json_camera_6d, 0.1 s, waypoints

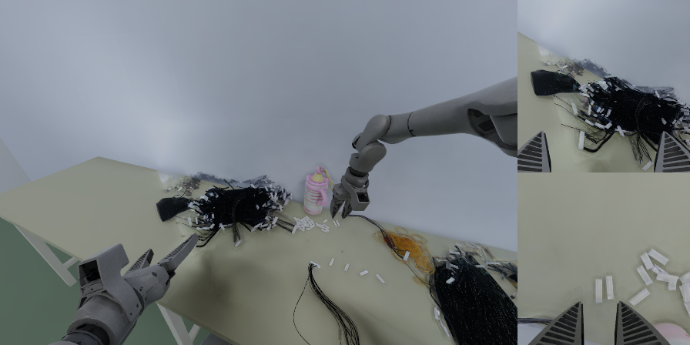R 331 178 791, 0 75 66, -100 0 0, 36. L -225 191 494, 2 -16 99, 94 -34 -8, 119. Base. Camera 589, 0 -86 -50
{"right": {"position": [0.331, 0.178, 0.791], "rotation": [-0.002, 0.664, -0.748, -1.000, 0.002, 0.004], "gripper": 0.036}, "left": {"position": [-0.225, 0.191, 0.494], "rotation": [-0.350, -0.926, -0.139, 0.937, -0.342, -0.077], "gripper": 0.119}, "base": [0.000, 0.000, 0.000]}

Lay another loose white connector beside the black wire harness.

{"right": {"position": [0.329, 0.185, 0.793], "rotation": [-0.004, 0.665, -0.747, -1.000, 0.000, 0.006], "gripper": 0.025}, "left": {"position": [-0.225, 0.191, 0.494], "rotation": [-0.350, -0.926, -0.139, 0.937, -0.342, -0.076], "gripper": 0.119}, "base": [-0.001, 0.000, -0.001]}
